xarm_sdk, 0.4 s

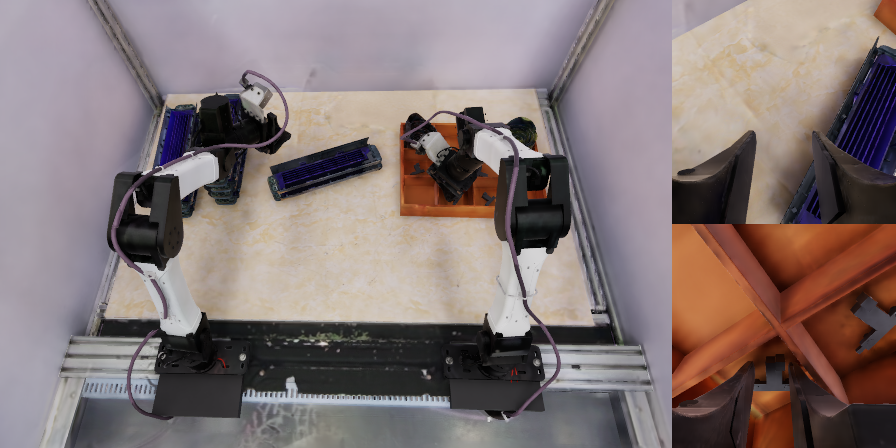R 408 -259 23, 19 27 -94, 80 -60 -1, 26. L 516 160 144, 72 -62 -32, -64 -77 7, 42. Camera -184 -40 956, 48 6 -88, 3 -100 -6
right.set_servo_cartesian([408.3, -258.9, 22.8, -179.1, -19.1, 52.7])
right.set_gripper_position(251)
left.set_servo_cartesian([516.2, 160.5, 143.6, 167.5, -71.1, -27.9])
left.set_gripper_position(408)

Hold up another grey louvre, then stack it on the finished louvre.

right.set_servo_cartesian([408.3, -258.9, 22.8, -179.3, -19.1, 52.8])
right.set_gripper_position(252)
left.set_servo_cartesian([535.2, 234.4, 175.9, 194.0, -71.8, -29.3])
left.set_gripper_position(410)
